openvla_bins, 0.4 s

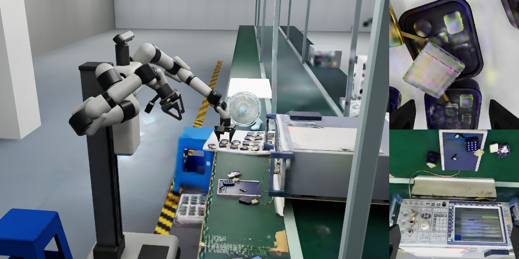R -56 -62 1601, 56 80 23, 8 -33 94, 89. L 162 60 2192, -1 94 34, -94 -12 31, 59. Camera 828, 0 -94 -34

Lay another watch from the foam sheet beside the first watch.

128 128 128 128 128 128 253 128 128 128 128 128 128 78
